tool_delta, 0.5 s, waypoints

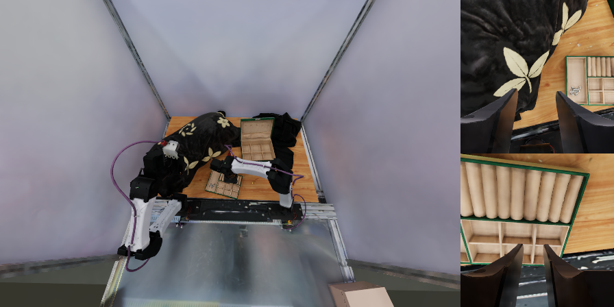R -10 877 321, 10 97 23, 99 -7 -13, 26. L -265 661 343, 22 56 80, 97 -1 -26, 45. Camera 949, -2 86 51, 100 2 0

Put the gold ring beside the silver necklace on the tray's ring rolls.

R527612531512498477504 L500500500500500500499
